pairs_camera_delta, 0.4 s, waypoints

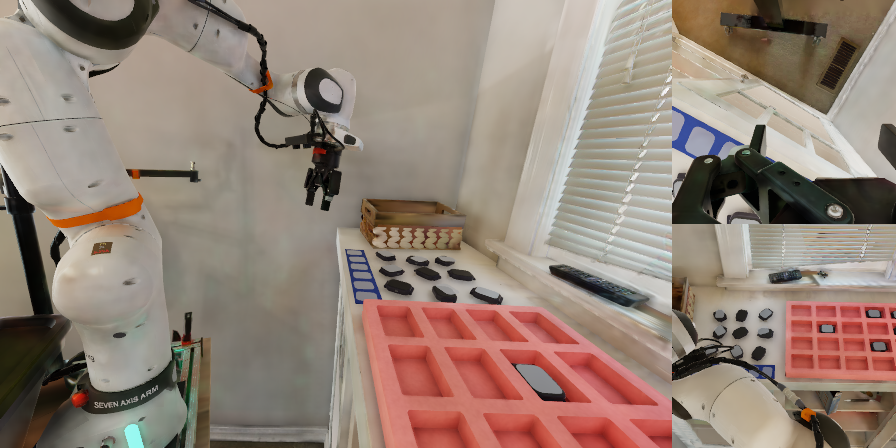R -54 -43 721, -21 97 11, -52 -20 83, 88. Camera 286, 7 -96 -26

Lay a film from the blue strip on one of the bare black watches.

position x=+13 y=+14 z=-20 grip=-33
